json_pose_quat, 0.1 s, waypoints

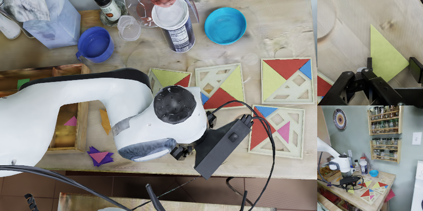R 300 -101 9, 0 1 -100, -77 64 0, 59. Camera 144 -205 856, 28 24 -93, 7 -97 -23
{"arm": {"position": [0.300, -0.101, 0.009], "rotation": [0.002, -0.422, 0.907, 0.003], "gripper": 0.059}}

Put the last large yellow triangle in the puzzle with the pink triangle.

{"arm": {"position": [0.299, -0.101, 0.013], "rotation": [-0.001, -0.427, 0.904, 0.001], "gripper": 0.051}}
